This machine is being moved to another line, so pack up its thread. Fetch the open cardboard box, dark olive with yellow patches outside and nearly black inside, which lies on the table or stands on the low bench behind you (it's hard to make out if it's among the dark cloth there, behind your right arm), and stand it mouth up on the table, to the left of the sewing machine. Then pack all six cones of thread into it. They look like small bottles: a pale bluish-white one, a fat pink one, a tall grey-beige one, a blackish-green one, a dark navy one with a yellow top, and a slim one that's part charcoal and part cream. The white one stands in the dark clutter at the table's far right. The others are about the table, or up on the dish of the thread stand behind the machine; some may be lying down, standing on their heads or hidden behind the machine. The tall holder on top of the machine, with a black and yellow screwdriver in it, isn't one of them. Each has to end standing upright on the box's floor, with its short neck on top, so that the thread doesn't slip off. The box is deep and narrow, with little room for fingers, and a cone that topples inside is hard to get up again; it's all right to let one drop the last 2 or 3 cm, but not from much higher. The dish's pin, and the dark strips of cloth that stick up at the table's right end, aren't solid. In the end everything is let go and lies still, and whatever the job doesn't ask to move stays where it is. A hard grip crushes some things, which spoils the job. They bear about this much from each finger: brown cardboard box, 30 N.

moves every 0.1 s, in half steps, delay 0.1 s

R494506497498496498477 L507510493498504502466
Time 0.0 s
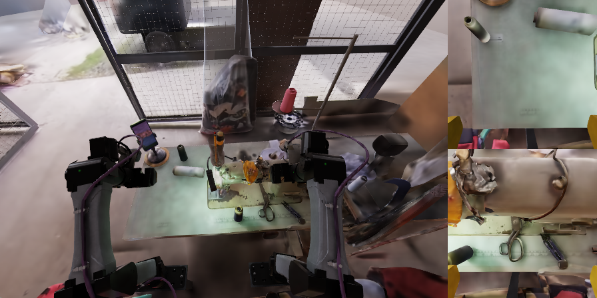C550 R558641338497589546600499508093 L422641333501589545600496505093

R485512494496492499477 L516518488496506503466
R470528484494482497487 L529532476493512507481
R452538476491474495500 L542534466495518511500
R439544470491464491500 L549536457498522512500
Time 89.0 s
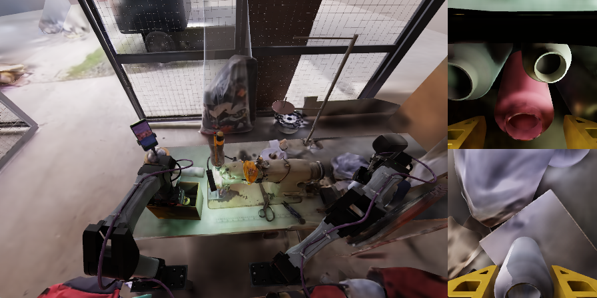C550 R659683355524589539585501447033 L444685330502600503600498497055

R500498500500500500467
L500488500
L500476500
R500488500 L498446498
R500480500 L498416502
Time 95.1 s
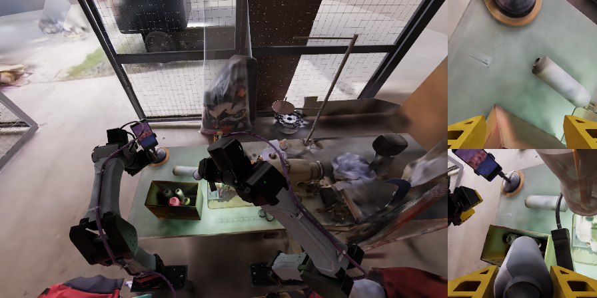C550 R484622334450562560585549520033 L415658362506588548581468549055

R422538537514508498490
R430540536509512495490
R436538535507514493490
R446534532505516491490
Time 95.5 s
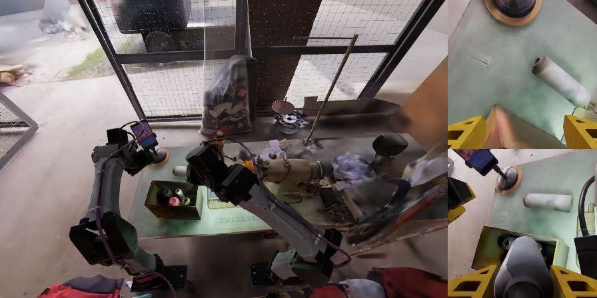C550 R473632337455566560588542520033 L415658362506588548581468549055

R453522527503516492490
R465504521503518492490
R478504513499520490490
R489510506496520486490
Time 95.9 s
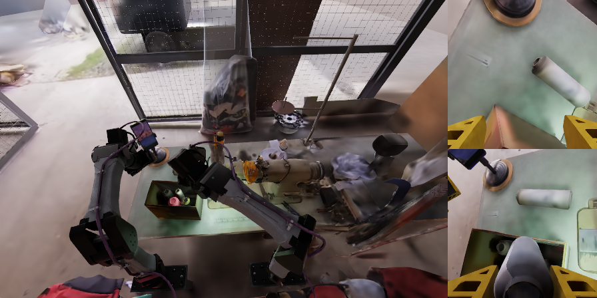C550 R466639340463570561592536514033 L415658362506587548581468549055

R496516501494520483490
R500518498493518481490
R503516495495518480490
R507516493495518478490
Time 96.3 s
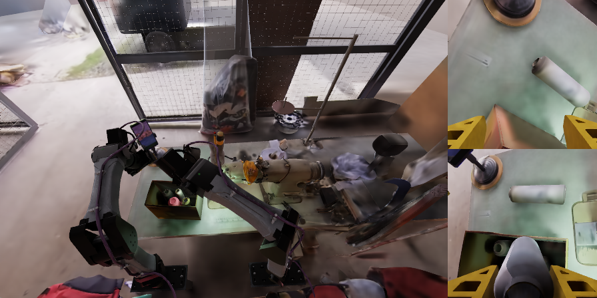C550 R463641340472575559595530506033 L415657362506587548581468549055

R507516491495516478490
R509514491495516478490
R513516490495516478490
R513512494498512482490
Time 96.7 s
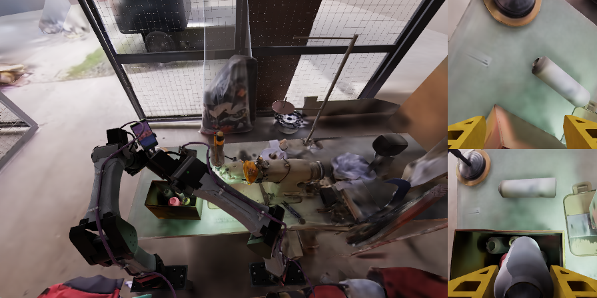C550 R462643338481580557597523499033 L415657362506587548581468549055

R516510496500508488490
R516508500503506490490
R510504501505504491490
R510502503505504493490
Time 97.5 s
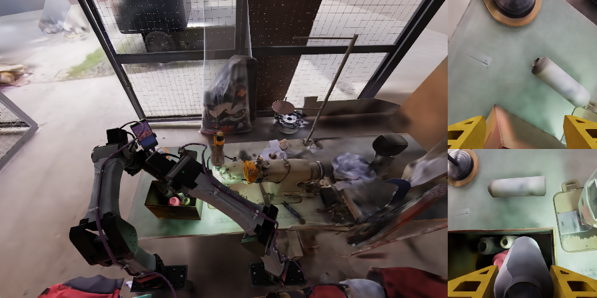C550 R463644338488581558598518495033 L415657362506587548581468549055

R502506500
R500502500
hold
R498494500
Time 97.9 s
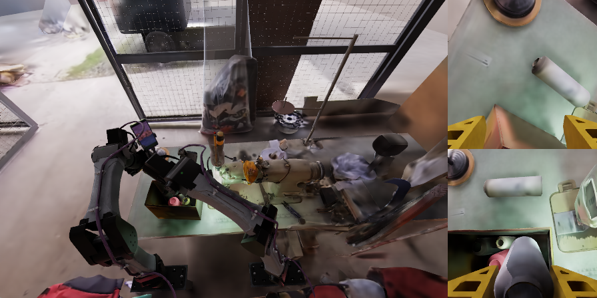C550 R464645338490581558599516495033 L415657362506587548581468549055

R498494500
R498494500
R498494500
R494496501498500502490
R490500501
R484508502496502501490
R478520503494502499490
R476538503491500495490
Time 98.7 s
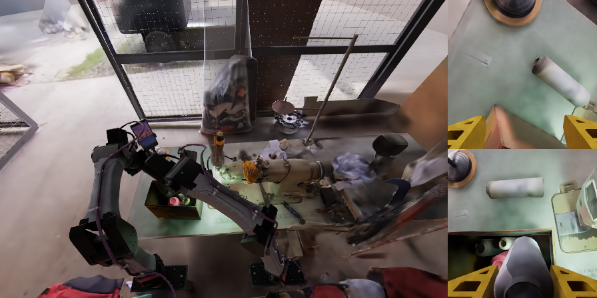C550 R463644338489580559598518494033 L415657362506587548581468549055

R482552502488500489490
R485560506486500486490
R483570510484500484490
R484580514481500482490
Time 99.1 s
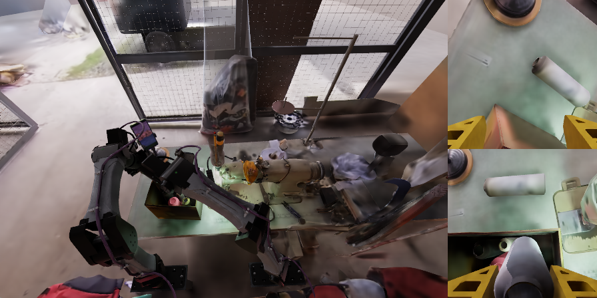C550 R460650339493582557599514493033 L415657362506587548581468549055

R490582515482500484490
R489584512480498485490
R491588511480498485490
R495592511482498486490
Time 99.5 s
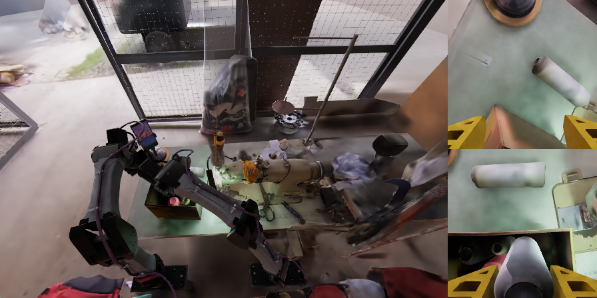C550 R458660341499585553600506492033 L415657362506587548581468549055

R495594507483498490490
R497588505487498494490
R493576505490498499490
R493562507492498503490
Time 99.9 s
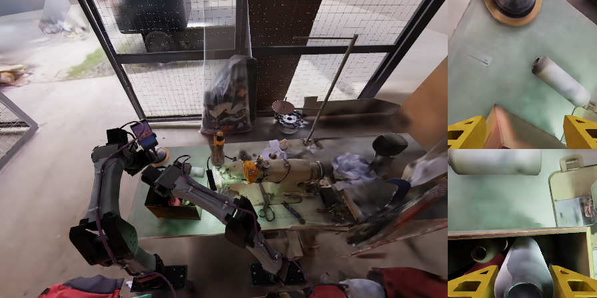C550 R458673341506587548600498492033 L415657362506587548581468549055

R493548507495498507490
R495534507495498509490
R497522506495498509490
R497510506495498509490
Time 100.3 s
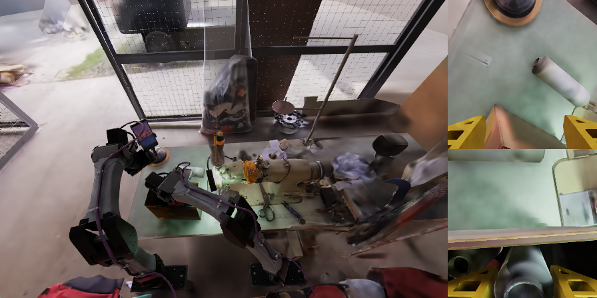C550 R458683341508588547600496492033 L415657362506587548581468549055

R499502504495498509490
R500504502495498509490
R504506501495498507490
R504504501495498507490
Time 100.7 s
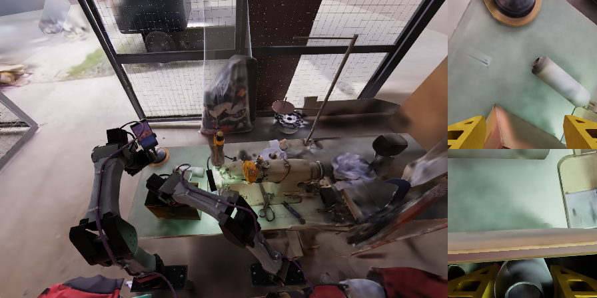C550 R457687342507588548600497492033 L415657362506587548581468549055

R502500502495498507490
R502494502495498507490
R504490501495498507490
R504488501495498507490
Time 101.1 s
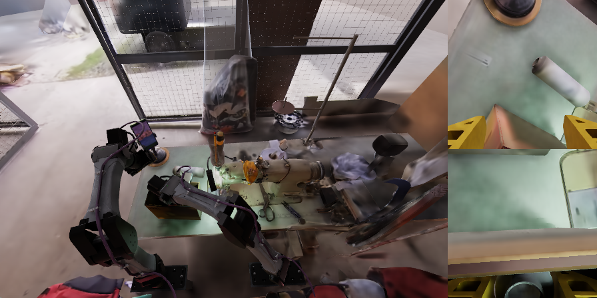C550 R457689342506588548600497492033 L415657362506587548581468549055

R506488501495498505490
R506486499495498505490
R506486499495498505490
R506488499495498505490
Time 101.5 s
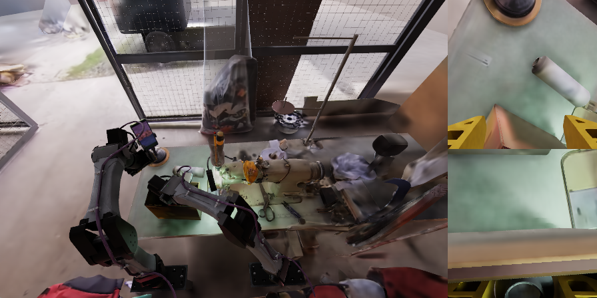C550 R457689342505588548600498492033 L415657362506587548581468549055

R504492499
hold
R499504496
R499506496
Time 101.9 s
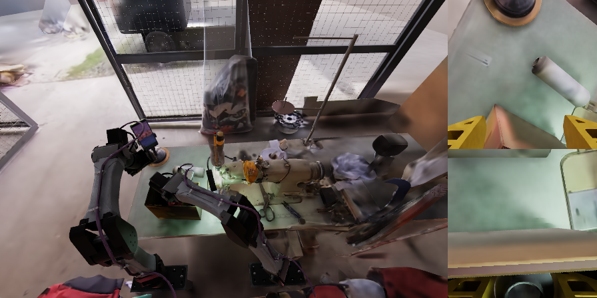C550 R458687342503589546600501492033 L415657362506587548581468549055

R502504498
R502504498
R502504498
R500504498
R500504498
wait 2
R500504500500500498514
R500502500500500500508
R498502500500500500507
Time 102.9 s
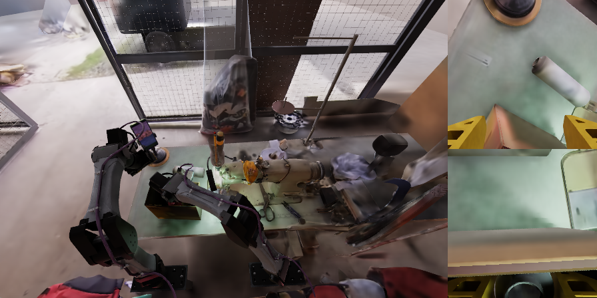C550 R458687342503589546600501492038 L415657362506587548581468549055

hold
hold
hold
hold
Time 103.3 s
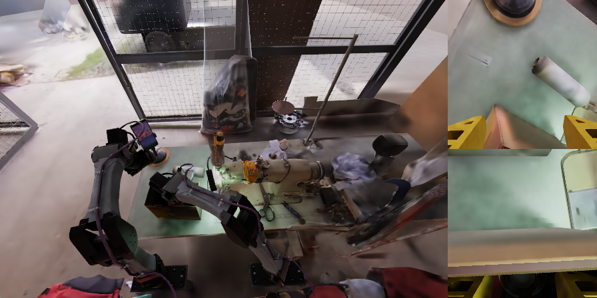C550 R458687342503589546600501492041 L415657362506587548581468549055

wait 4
R500496500
R500488500
R500460500
R500432500
R500416498
R507424493497500494500
R516440488495498491500 L501504506498498498525
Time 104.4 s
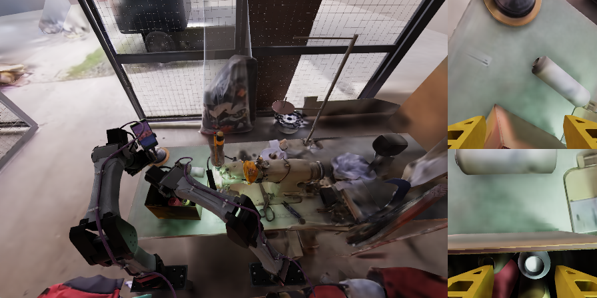C550 R455674344498587549599507493041 L415657362506587548581468549055

R522448485495498491500 L504508512495494495525
R526448472496492501500 L509520525488486489515
R523442461496484515500 L514530541482478484500
R519452463496484517500 L514532543484480486500
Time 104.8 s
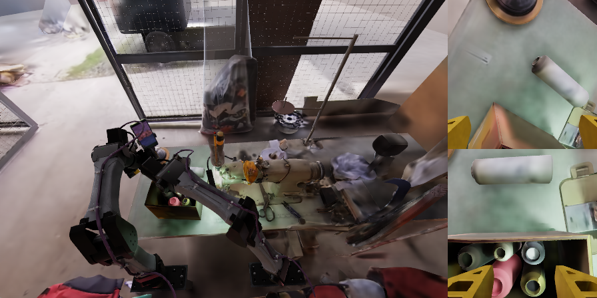C550 R457664342497587549600507494041 L415658363506588547579467552080

R510428458503480534500 L520548546477474483500
R499416460506476546500 L525554547473468477500
R501422451505470552500 L526562559470460476500
R495414450506468558500 L530574556468456472500
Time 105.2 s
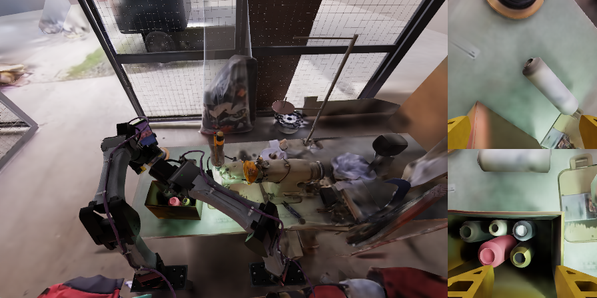C550 R462657335483587546598518502041 L419663370510591540569465563080

R495416448506466560500 L532584544466454470500
R497416448506468560500 L531584538466454470500
R507422451505470554500 L531588532467454468500
R514424452505472550500 L532592528469456466500
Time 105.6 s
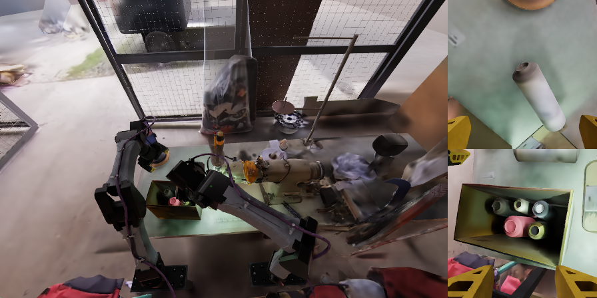C550 R466647325457580543590540515041 L422673378514595529550468581080

R516434457504476542500 L531588522471460468500
R517444463503480536500 L529580520476466471500
R512456470502482530500 L527566519480472474500
R511464476501484524500 L525556519483476478500
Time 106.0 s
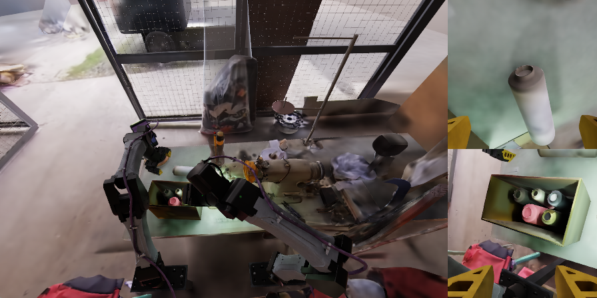C550 R472639318441571539581554522041 L424685381522595521529473592080

R507468481503486522500 L521550517487480482500
R506470483503488520500 L519548518488484484500
R504472485502490518500 L516544514490486485500
R502472488504490518500 L514546514490488487500
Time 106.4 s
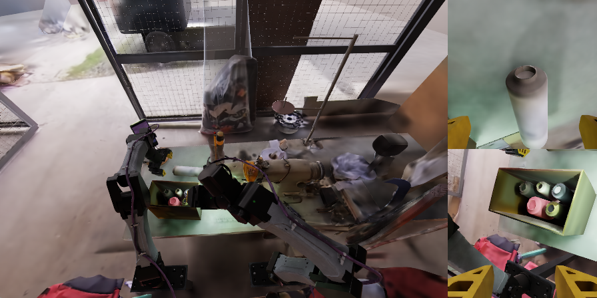C550 R476637315436568535577559525041 L426689382527595518519477595080

R503474490504492518500 L514544514490490487500
R503476490504492516500 L512544515490490489500
R503474492504492518500 L512546513490490489500
R503472492504492518500 L510542515492490489500
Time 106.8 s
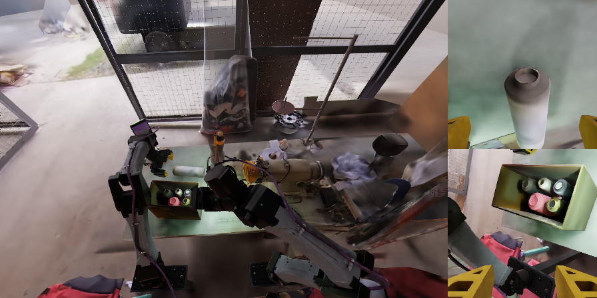C550 R478636313434567534575561525041 L427693382529594516513479597080

R499476494504492516500 L510536513495492491500
R491476495506492513500 L510534511493496493500
R490480497506494511500 L507532507493496493500
R488482500506494511500 L507532507493498493500
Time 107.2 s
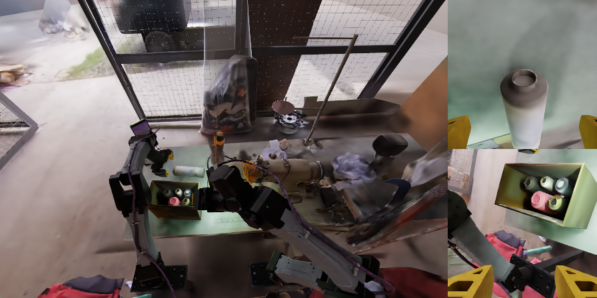C550 R480635312432565533573563526041 L427694383530594517510479597080

R488482500506494511500 L507528507495498495500
R488480500506494511500 L505528509495498495500
R490480501505496509500 L505524507495498497500
R494484501505498507500 L505514505
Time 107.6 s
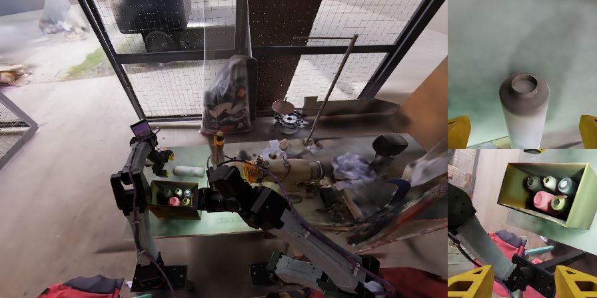C550 R479635312430564533571564528041 L427696384532594515509481598080

R496490503 L503502504
R498494502 L503494504
L502494502
hold
